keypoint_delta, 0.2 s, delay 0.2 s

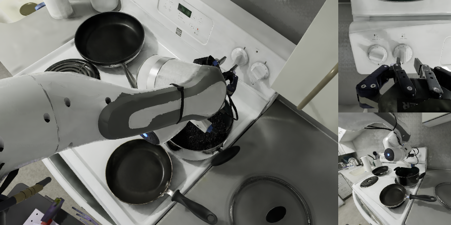R 167 593 462, 63 27 73, -74 -7 67, 36. Camera 825, 0 89 46, 100 0 0

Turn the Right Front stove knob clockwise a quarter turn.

R521511519505496496497505501
